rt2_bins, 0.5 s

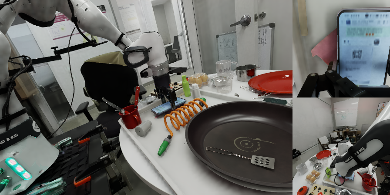R 532 93 26, 0 0 -100, -1 -100 0, 79. Camera 237 -474 333, 31 89 -34, 87 -41 -28

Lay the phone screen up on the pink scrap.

0 128 128 116 128 128 128 144
